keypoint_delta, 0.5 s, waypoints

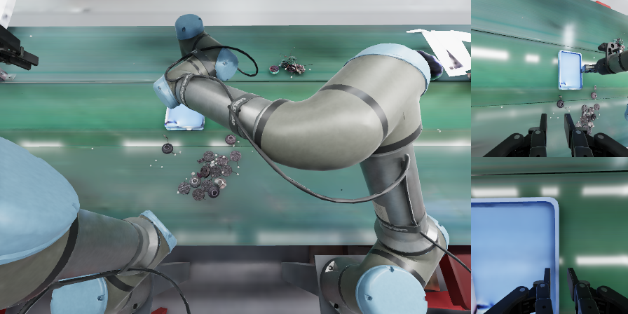R -123 709 544, 1 100 -1, 100 -1 0, 26. L -469 378 403, 39 89 24, 91 -41 0, 26. Camera 759, 0 91 40, 100 0 0

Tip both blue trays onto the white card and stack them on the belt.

R431460408478500482521501520 L500500500496502500505498500
